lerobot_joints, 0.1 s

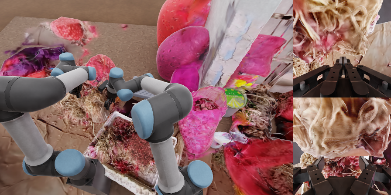R joints -147 -59 96 -127 -74 -37, 419 218 656, -15 23 -96, 93 -31 -22, 70. L joints -178 -74 110 -111 -91 103, 461 444 675, -27 -3 -96, -95 19 26, 1. Camera -171 -45 1630, 57 2 -82, 8 -100 3
{"right_j1.pos": -146.7, "right_j2.pos": -58.6, "right_j3.pos": 95.6, "right_j4.pos": -127.0, "right_j5.pos": -73.8, "right_j6.pos": -37.3, "right_grip.pos": 83, "left_j1.pos": -178.1, "left_j2.pos": -73.5, "left_j3.pos": 110.2, "left_j4.pos": -111.1, "left_j5.pos": -91.2, "left_j6.pos": 102.6, "left_grip.pos": 1}

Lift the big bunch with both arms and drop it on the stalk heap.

{"right_j1.pos": -145.4, "right_j2.pos": -56.8, "right_j3.pos": 92.9, "right_j4.pos": -127.7, "right_j5.pos": -73.5, "right_j6.pos": -36.0, "right_grip.pos": 83, "left_j1.pos": -176.9, "left_j2.pos": -71.8, "left_j3.pos": 108.7, "left_j4.pos": -111.1, "left_j5.pos": -91.3, "left_j6.pos": 104.7, "left_grip.pos": 0}
